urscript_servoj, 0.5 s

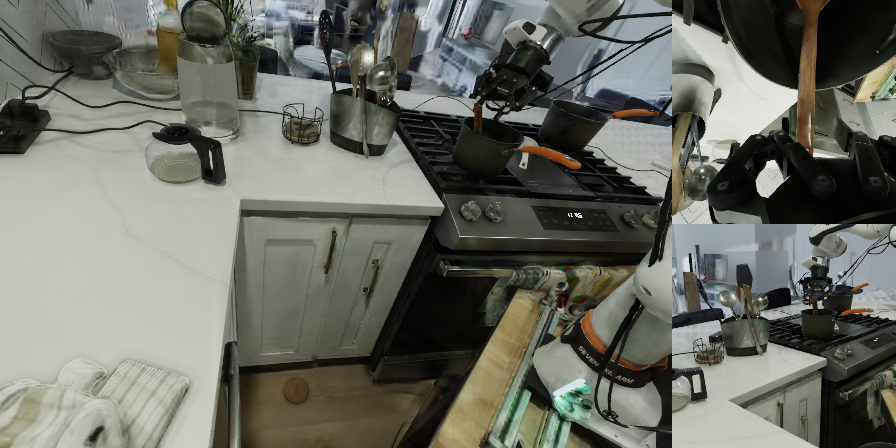R joints -18 10 -31 -99 34 80 -134, 444 -262 201, 9 61 -79, -99 14 0, 50. Camera 222 624 444, 44 -64 -63, -74 -66 16
servoj([-0.3148, 0.1674, -0.5387, -1.7210, 0.5955, 1.4009, -2.3464])
rq_move(102)

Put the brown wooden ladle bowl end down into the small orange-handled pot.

servoj([-0.3118, 0.1371, -0.5438, -1.5782, 0.5179, 1.3291, -2.2704])
rq_move(1)
